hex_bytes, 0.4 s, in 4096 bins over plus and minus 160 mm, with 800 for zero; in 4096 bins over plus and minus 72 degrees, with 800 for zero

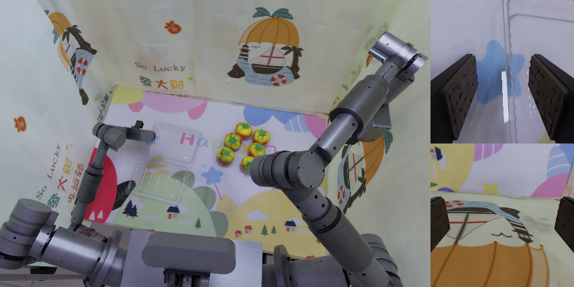R 409 781 398, -1 100 2, 10 -2 99, 78. L -266 1145 543, 34 87 35, 93 -26 -26, 37. Camera 1180, 1 91 41, 100 -1 0

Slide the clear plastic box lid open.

A578678E28008027AA0007FD7FD803800800800CCF
